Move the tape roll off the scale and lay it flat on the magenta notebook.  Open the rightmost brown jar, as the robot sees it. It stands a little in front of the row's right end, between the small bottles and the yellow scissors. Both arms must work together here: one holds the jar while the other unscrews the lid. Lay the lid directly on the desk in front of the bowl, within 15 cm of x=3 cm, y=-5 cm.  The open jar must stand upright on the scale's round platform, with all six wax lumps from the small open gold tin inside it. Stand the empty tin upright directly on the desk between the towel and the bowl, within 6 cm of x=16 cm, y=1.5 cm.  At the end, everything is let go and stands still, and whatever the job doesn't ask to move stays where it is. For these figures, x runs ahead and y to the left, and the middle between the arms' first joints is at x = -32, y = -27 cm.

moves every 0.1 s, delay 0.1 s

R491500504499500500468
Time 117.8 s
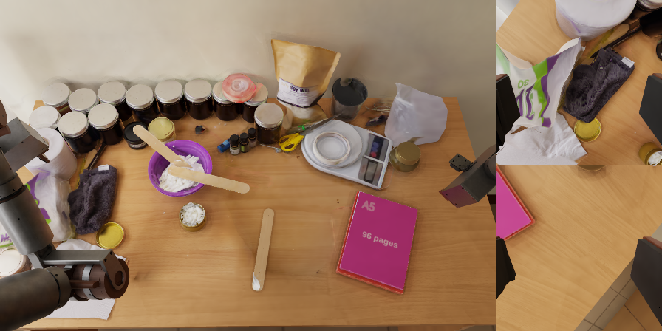C560 R615712360501596528576481563072e650688290 L385697360495596529576485563072e420686301

R483500508499500501468 L502502498
R467499514498499502488 L502502498
R455500519496499501500 L501501498
R445500524496499502500
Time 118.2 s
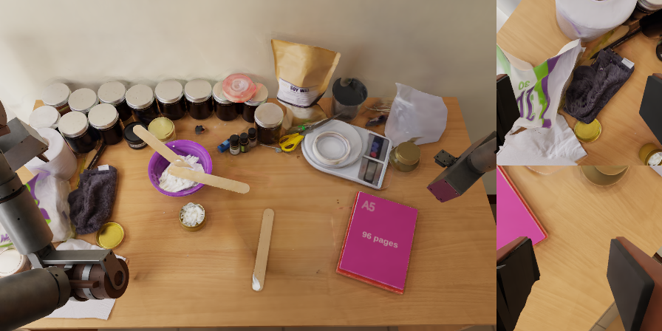C560 R606713363500597525576484563042e643687296 L385697360495596529576485563072e420686301

R440498526496499503500
R439499525495499503500e451486533
R439499526495499502500
R438499525495499502500
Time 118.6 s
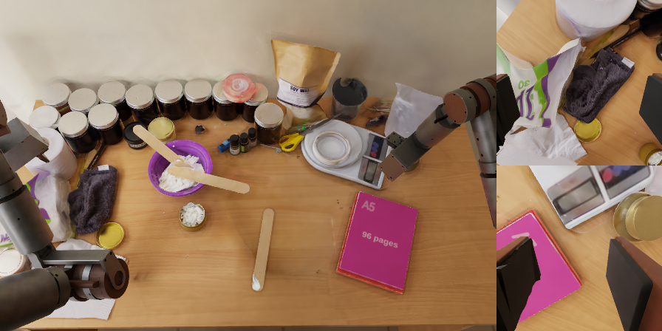C560 R581713374497598517576491564041e622683309 L385697360495596529576485563072e420686301

R439498526495500503500
R440499525496499503500
R443501524495499502500
R460510517497499501500
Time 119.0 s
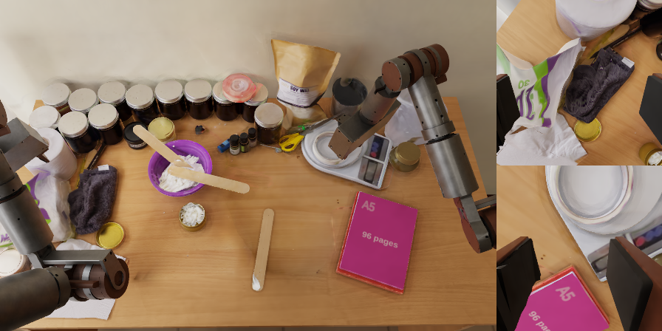C560 R556714385494599510577498564041e601674319 L385697360495596529576485563072e420686301

R475518510499499501500
R489519505
R496516502
R499510500
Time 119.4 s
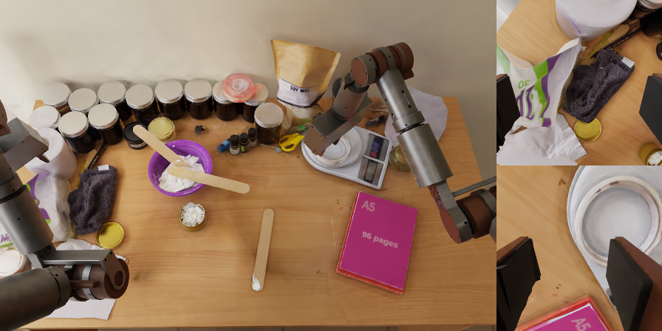C560 R546720390493599509576500565041e592670321 L385697360495596529576485563072e420686301

R500503500
hold
hold
hold
R499511502500500500495
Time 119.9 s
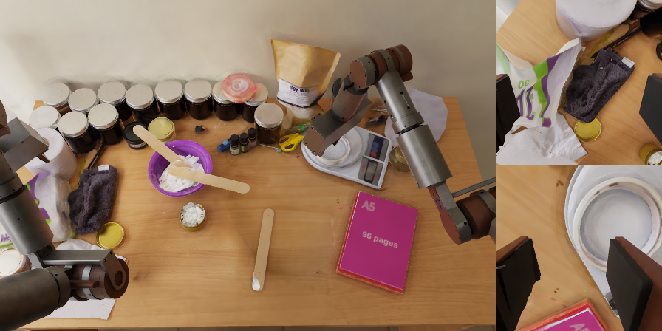C560 R546721389493599509576500565041e592670321 L385697360495596529576485563072e420686301

R498521504499500500495
R498521503
R499519501
R499516501
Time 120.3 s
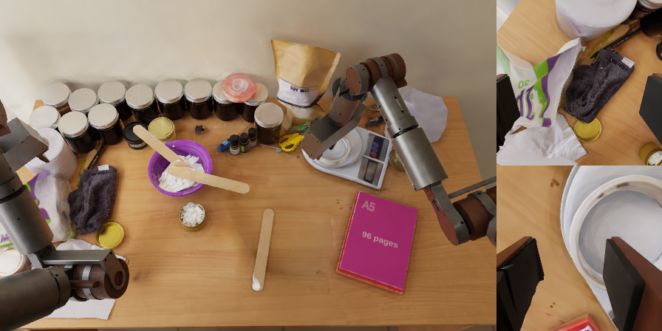C560 R546729391493599508576500565037e591670320 L385697360495596529576485563072e420686301

R499515501
R499513501
R500513500
R500507500500500500495
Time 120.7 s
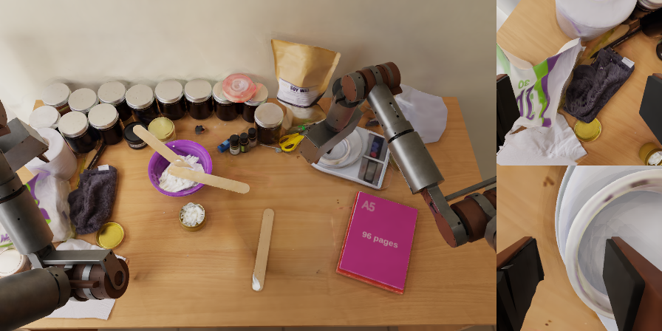C560 R545735391493599508576500565037e590671320 L385697360495596529576485563072e420686301

R500502500500500500495
R499500500500500500491
R500500500500500500491
R500500500500500500491
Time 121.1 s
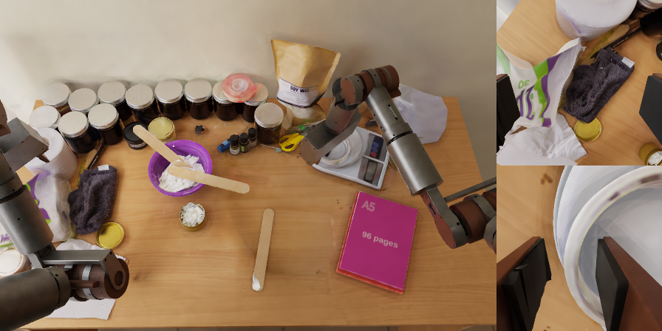C560 R545736391493599508576500565027e590671319 L385697360495596529576485563072e420686301

R500500500500500500491
R500500500500500500491
R500500500500500500491
R500500500500500500493
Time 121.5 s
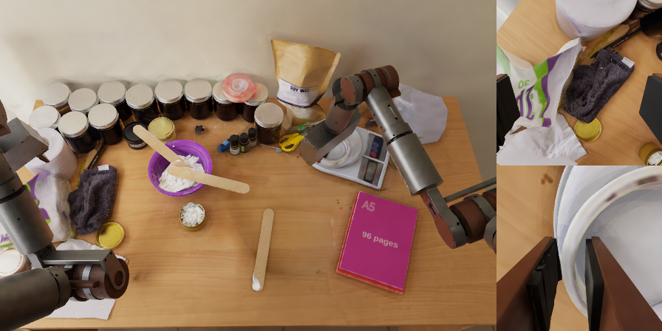C560 R545736391493599508576500565014e590671319 L385697360495596529576485563072e420686301

R500500500500500500495
R500500500500500500495
R500500500500500500495
R500500500500500500506
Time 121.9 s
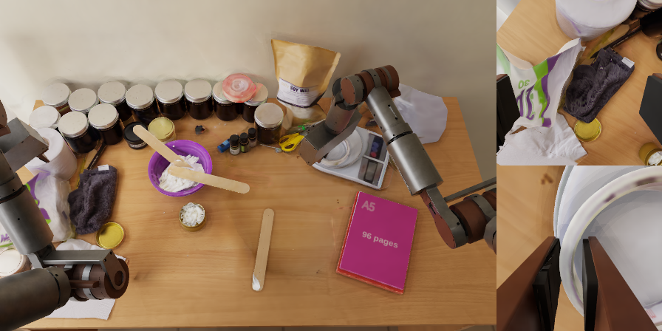C560 R545736391493599508576500565012e590671319 L385697360495596529576485563072e420686301

R501490497
R502481494
R502478494
R502476495
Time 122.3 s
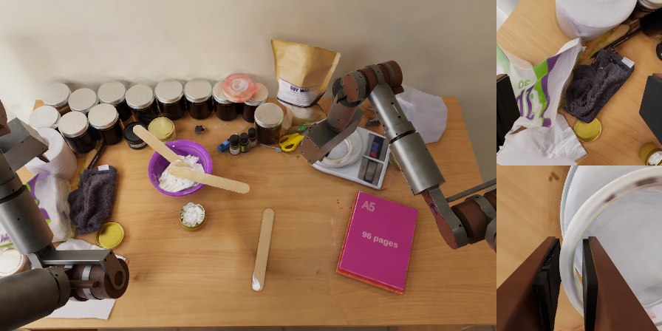C560 R546731390493599507576500565012e590672319 L385697360495596529576485563072e420686301

R502487497
R501498500
hold
hold
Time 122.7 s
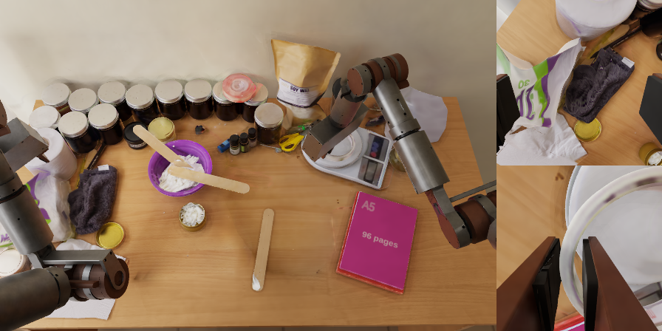C560 R546726389493599508576500565012e592673319 L385697360495596529576485563072e420686301

R506500486
R513501473
R520504461
R524503454
R527506450
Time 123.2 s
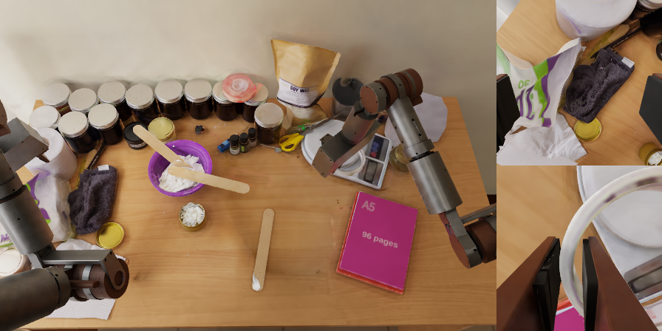C560 R554726373493599508576500565012e602683310 L385697360495596529576485563072e420686301

R526505449
R526504449
R526505449
R522506456
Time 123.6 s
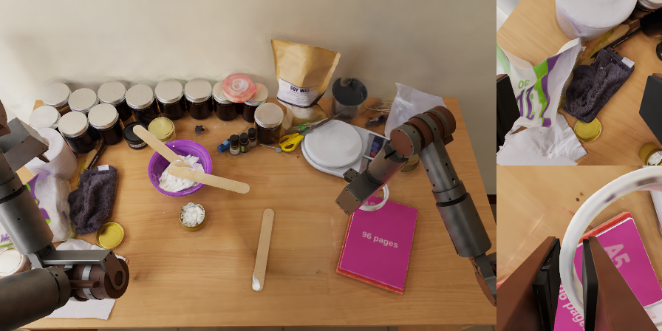C560 R564728354493599508576500565012e613693299 L385697360495596529576485563072e420686301

R518510461
R512516471
R507522479
R503519486
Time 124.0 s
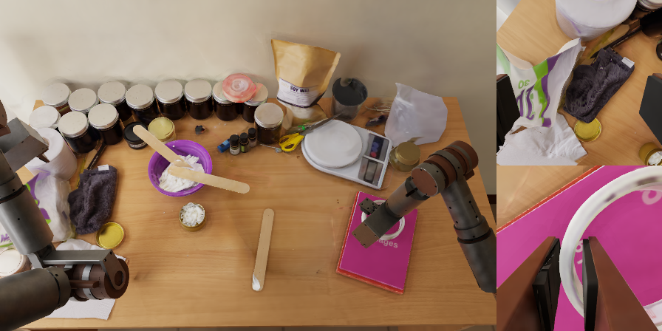C560 R570734338493599508576500565012e622699286 L385697360495596529576485563072e420686301

R501516492e510502490
R501513496e509500494
R501510499
R500505500500500501519
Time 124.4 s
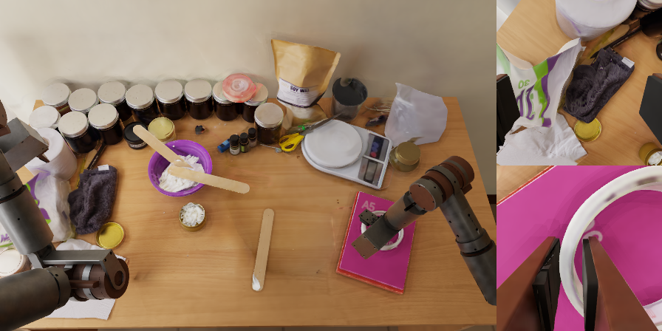C560 R571739336493599508576500565012e625700282 L385697360495596529576485563072e420686301

R500502499500500501519
R501501499500500500505
hold
hold
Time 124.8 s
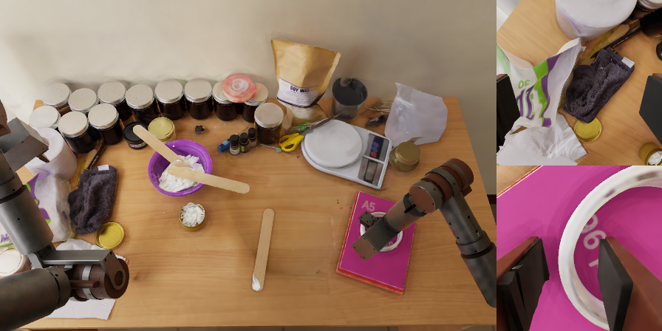C560 R571740336493599508576501565031e626700282 L385697360495596529576485563072e420686301

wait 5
R500487500
R499475500
R490476519507499506540
R481480536514498513540
R477488545518497517521
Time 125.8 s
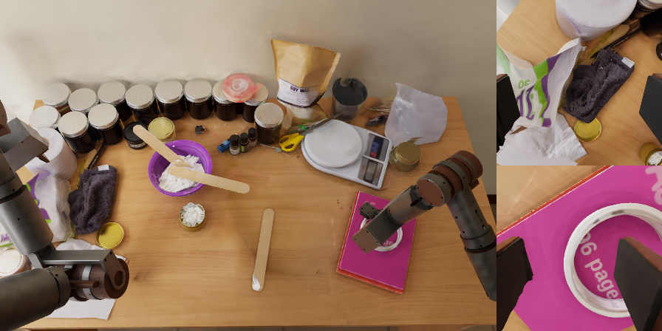C560 R567732341486598515575501566061e626699284 L385697360495596529576485563072e420686301

R474496552520496519500e512504485
R473499552519496520500e510505483
R473499552519497520500
R473499552520497520500
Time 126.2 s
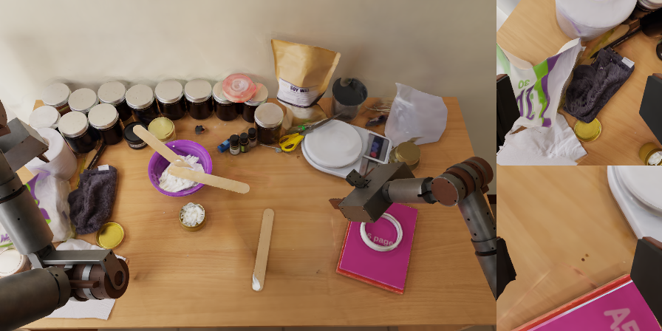C560 R553727368453576544569501572071e628701278 L385697360495596529576485563072e420686301

R474500552520497521500
R474500550518497520500
R473501550517497519500
R472506542512498514500
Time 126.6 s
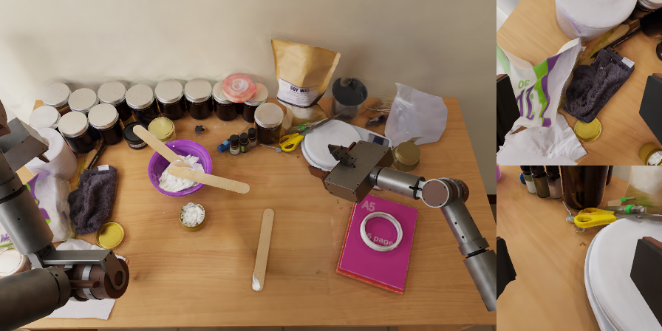C560 R543727387433547557565500576071e625702276 L385697360495596529576485563072e420686301

R472508534507499510500
R474511525504499505500
R477511518501500503500
R484507513
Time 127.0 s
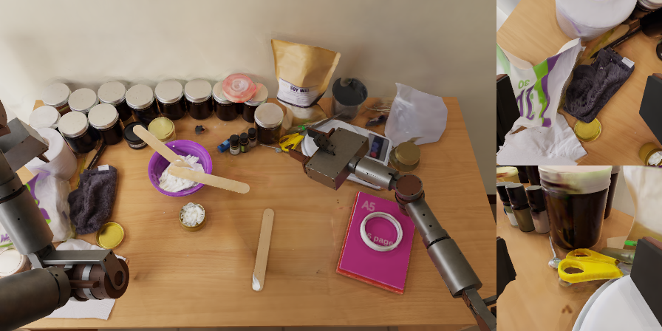C560 R532732401427532560563499578071e611701284 L385697360495596529576485563072e420686301

R488502510
R490501508
R490501508
R494500505
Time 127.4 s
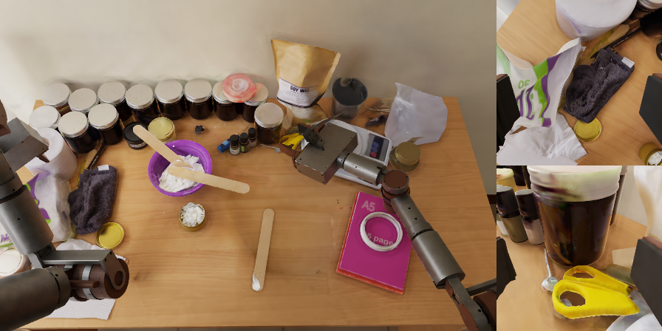C560 R526733405426531560563500578071e604699288 L385697360495596529576485563072e420686301

R498499501
hold
hold
R494501507
R487502513500501501500
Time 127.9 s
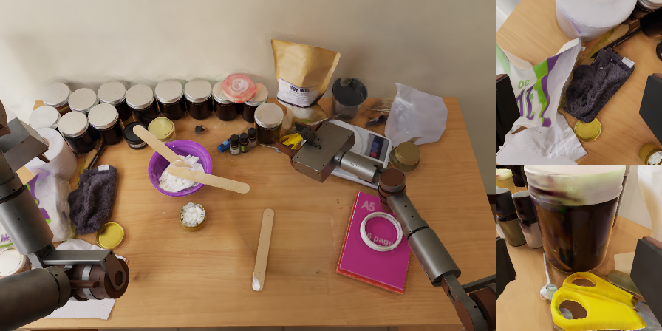C560 R525734407426531560563499578071e601698290 L385697360495596529576485563072e420686301

R485501512
R486501510
R489501509
R491500507
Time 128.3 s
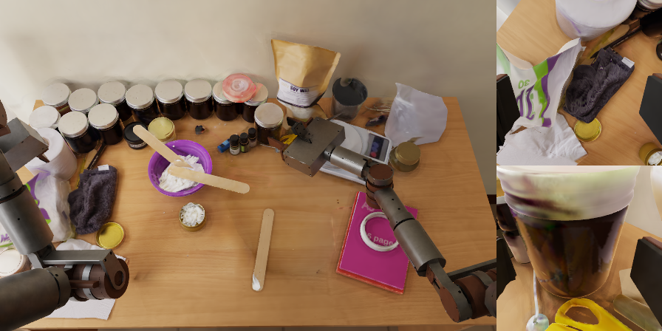C560 R519735411427531561564500577071e594695295 L385697360495596529576485563072e420686301

R492501507
R492501507
R492501506
R492500506
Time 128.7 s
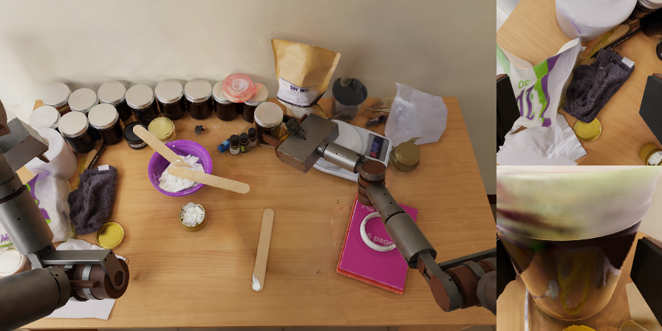C560 R516736414427531561564500577071e591692298 L385697360495596529576485563072e420686301

R496500503500500500460
R499499501500500500460
R500500500500500500460
R500500500500500500460
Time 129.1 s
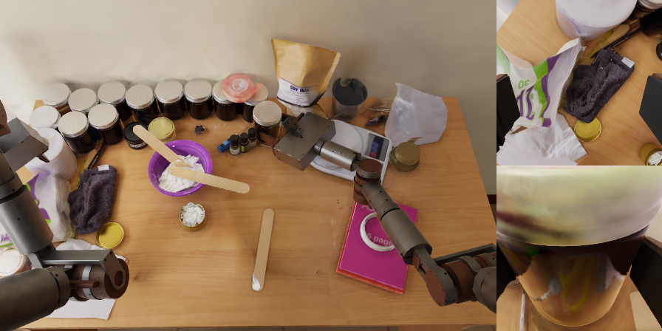C560 R515736415427531561564500577071e589690299 L385697360495596529576485563072e420686301

R500500500500500500460
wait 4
R501489499 L511500500500510503500
R502477498 L523500500499521505500
R511476491 L537499499499533509500
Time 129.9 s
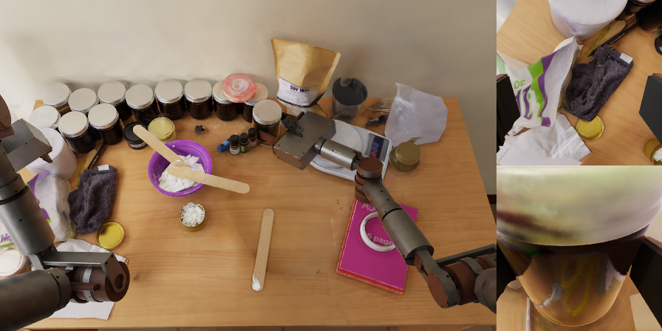C560 R515733415427531561564501577071e591692298 L388696360496596529583487555072e420686300

R519477484 L547499499499543512500
R523478470501497499490 L553499499499547512500
R527484457500496499490 L554498499499547512500
R517491448500494499490 L553499498499547513500e488504502
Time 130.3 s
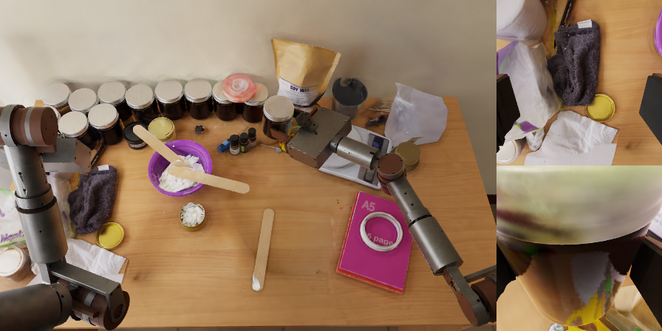C560 R522720406425530559562501578071e606698291 L409696360498596529600504493072e420689297

R507495442500491499490 L553499497499548513500e485502506
R504499440499490499490 L552500495499549512500
R502499440500490499490 L553500494498549510500
R495500442500490500490 L552500492497548509500
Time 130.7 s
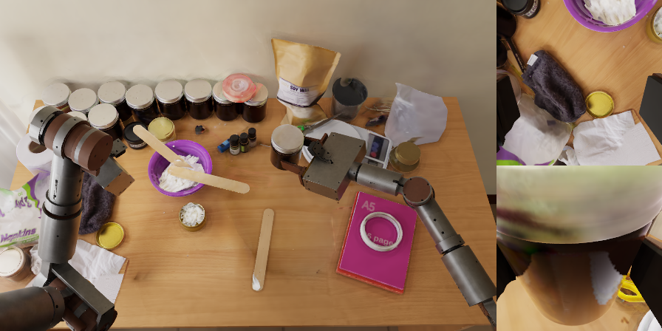C560 R526717378417531547549500587071e622703276 L436697357502597525558520421072e416689300

R490503441499489500490 L552501490497548509500e491488520
R481506445499488500490 L552501488497548508500e489484524
R473509449500488500490 L549501487497548508500
R465511455500489500490e484505487 L550501486496549507500
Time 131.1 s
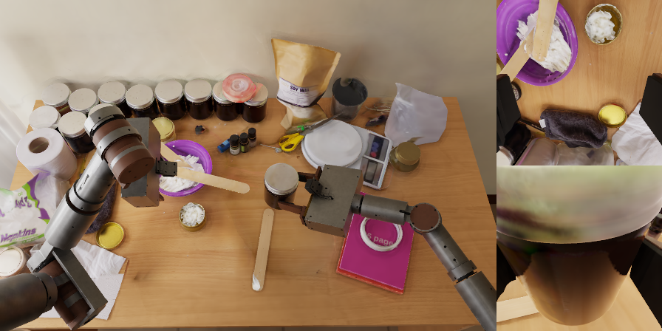C560 R520719356411531533535500594071e626704268 L456697353506598518494519402072e415684307

R460513460500489500490 L550502484495549507500e503471528
R462511468500490500490 L550502484495548507500e505464531
R467511474499492500490 L549501485495548507500
R477507483500495501490 L542500488496540505500
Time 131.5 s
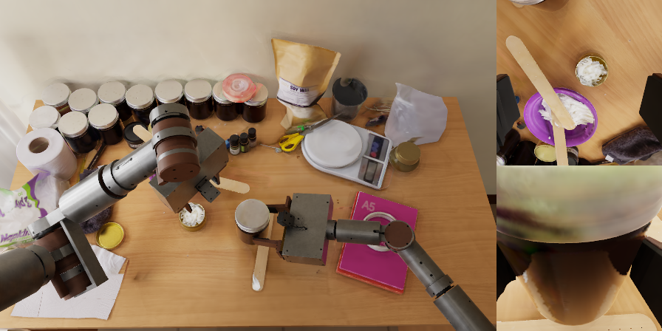C560 R504725340407532519520501598071e620706264 L479699346505600506426507433072e418672318

R486504490500497501490 L534503490497532504500
R494501496 L522506493499518503500e511482508
L512510498500506501500e503491505
L507512500
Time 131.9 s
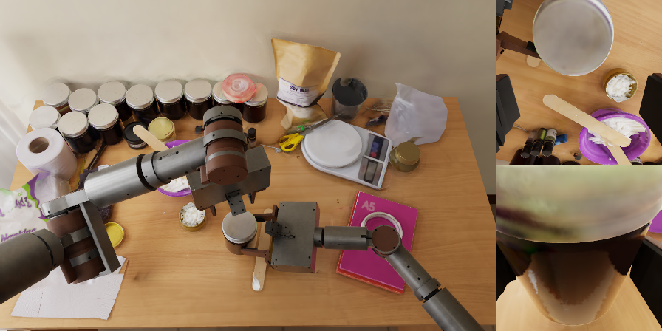C560 R499726335406531515516501599071e616706264 L492701342501600501406501467072e425663322

L505513500
L503507500
L500502499
hold
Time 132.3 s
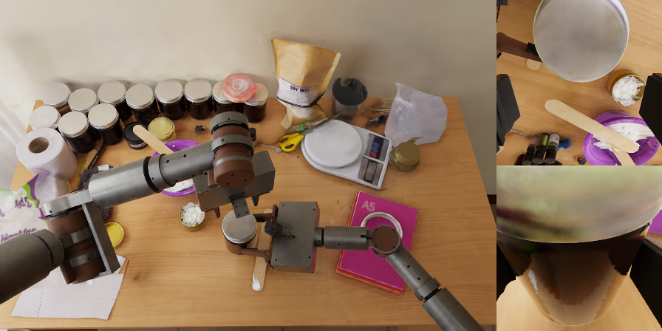C560 R499726335406531515516501599071e616706264 L494705343500600501405501468072e426663322

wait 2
L499509502
L498518504
L498519503
L498518502
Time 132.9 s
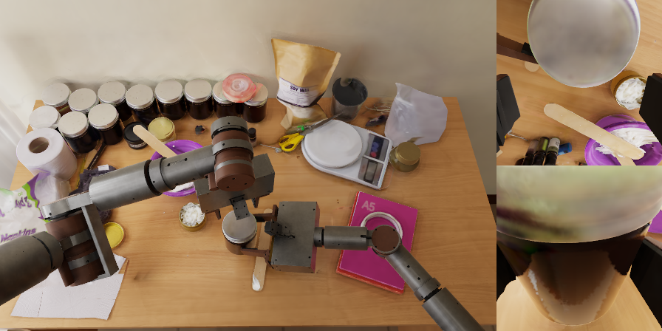C560 R499726335406531515516501599071e616706264 L494710344501600501405501468072e425665321

L499516501
L499514500
L500509497
L501504495e505507493
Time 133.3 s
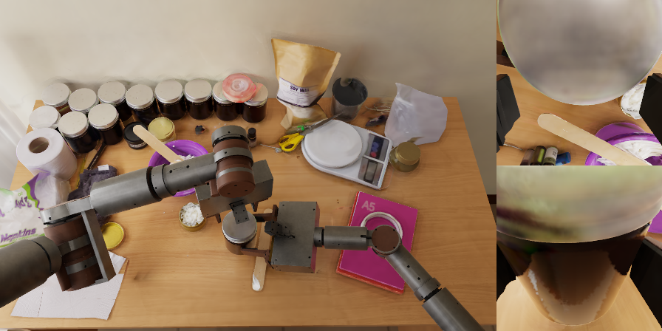C560 R499726335406531515516501599071e616706264 L493715344501600501405501468072e424667320

L501502495e506507493
L502501494
L501500496500500501460
L500500499500500501460
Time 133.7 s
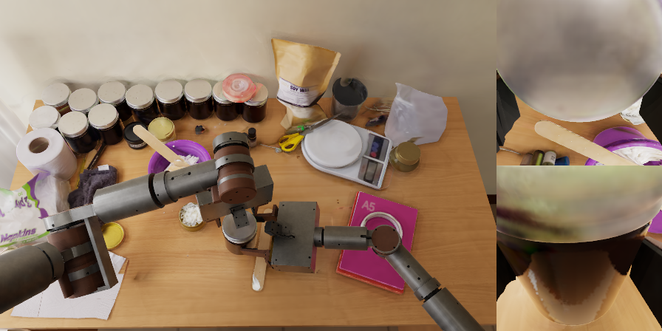C560 R499726335406531515516501599071e616706264 L493716342500600501405500468070e425669318

L500500500500500500460
L501500500500500500460
L500500500500500500460
hold
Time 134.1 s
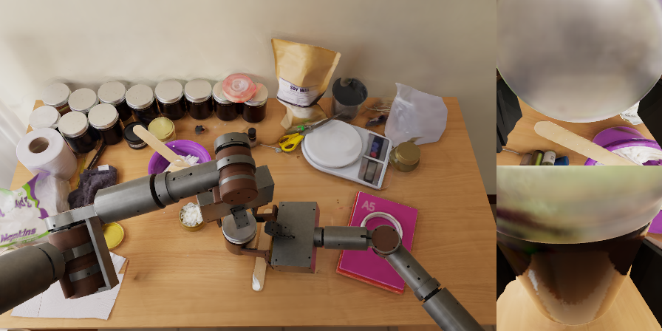C560 R499726335406531515516501599071e616706264 L493716342500600501405500468070e425670317

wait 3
L498500499500490500490
L497500498500481500490
L496500497500474500490
L495500496500469500490
L495500495499465500490
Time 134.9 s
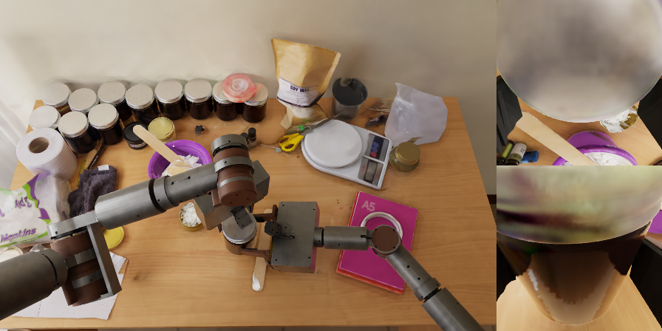C560 R499726335406531515516501599071e616706264 L492716341499600501420500440070e426672314

L495501494499463500490
L496501492500462500490
L497500491500462500490e500508492
L499499491500462500490e498505496
